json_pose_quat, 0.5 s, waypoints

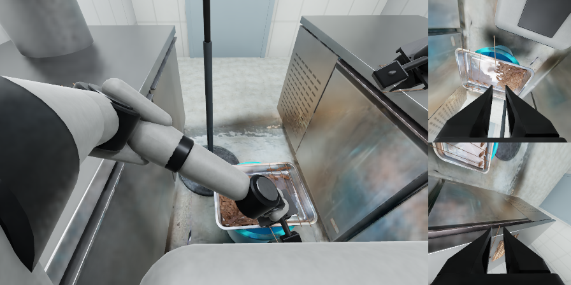R 498 -389 858, 51 -9 -86, 83 33 46, 21. L 305 -105 549, 19 -13 -97, -27 95 -18, 23. Base. Camera 68 59 1094, 70 -1 -71, -1 -100 0
{"right": {"position": [0.498, -0.389, 0.858], "rotation": [0.241, 0.568, 0.778, 0.119], "gripper": 0.021}, "left": {"position": [0.305, -0.105, 0.549], "rotation": [0.088, -0.142, 0.983, -0.079], "gripper": 0.023}, "base": [0.000, 0.000, 0.000]}

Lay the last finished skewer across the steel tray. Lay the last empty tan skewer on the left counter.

{"right": {"position": [0.538, -0.481, 0.846], "rotation": [0.253, 0.670, 0.694, 0.081]}, "left": {"position": [0.307, -0.140, 0.454], "rotation": [0.081, -0.141, 0.983, -0.089], "gripper": 0.024}}
